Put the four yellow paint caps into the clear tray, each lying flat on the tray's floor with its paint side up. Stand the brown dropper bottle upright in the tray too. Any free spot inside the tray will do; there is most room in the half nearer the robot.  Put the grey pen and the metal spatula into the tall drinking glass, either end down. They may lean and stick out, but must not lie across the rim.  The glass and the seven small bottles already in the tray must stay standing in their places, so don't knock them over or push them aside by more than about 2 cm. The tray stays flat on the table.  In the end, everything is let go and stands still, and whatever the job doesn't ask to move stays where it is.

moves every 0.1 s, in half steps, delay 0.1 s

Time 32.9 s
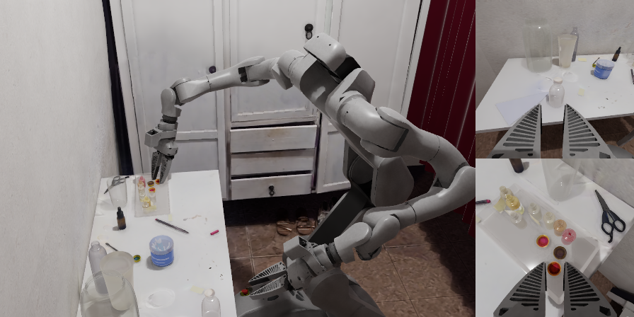C535 R419823679478594474425501566033e518729706 L507793511417555502502499600041e654722541 E500542

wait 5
R500476500
R499454497
R495430472503492499500
R496420444502482496500
R483424409503470499500
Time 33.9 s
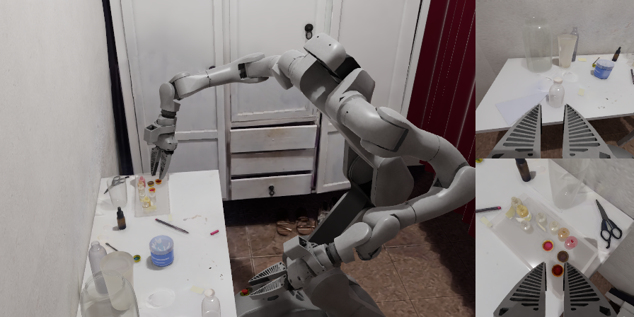C535 R419814675480594474422501563033e515726707 L507793511417555502502499600041e654722541 E500542

R478440387505462498500
R468448383504462500509
R451440393504466506509e422486463
R449442399501470507506e432504457
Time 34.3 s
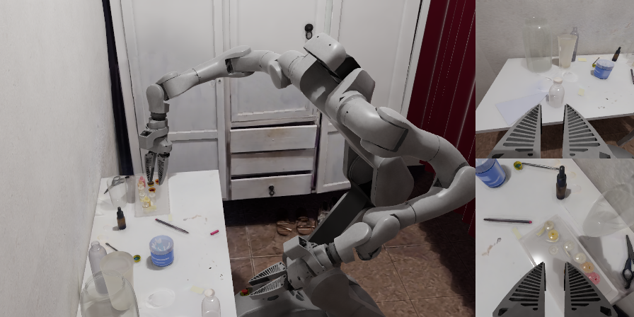C535 R419808655492596474409504541038e502719704 L507793511417555502502499600041e654722541 E500542

R456448397499472506500
R458450403499474506500
R463456405498474505500
R468462409498476504500
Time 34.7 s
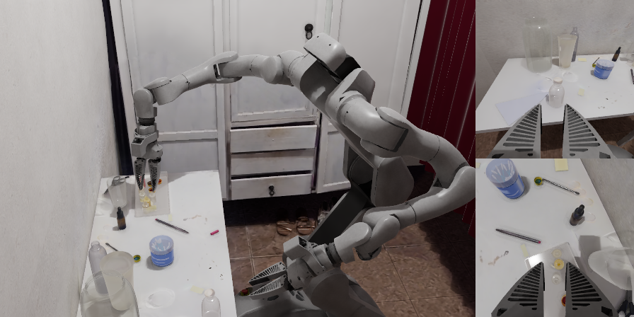C535 R415803638497597476402502522041e491720695 L507793511417555502502499600041e654722541 E500542

R472468415501476503500e445488452
R474470416503474503500e444482449
R466460419502474505500
R471470417505472504500
